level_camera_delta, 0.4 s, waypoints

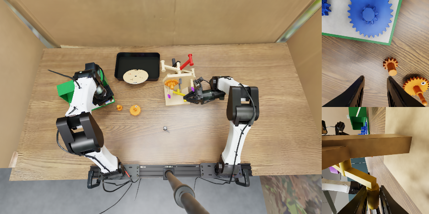R 124 830 336, -97 23 -8, 23 97 2, 15. L -289 798 309, 1 100 -2, 85 0 52, 30. Camera 893, -1 94 33, 100 1 0

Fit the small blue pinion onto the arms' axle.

R500500500500500500485 L450474513503432501499
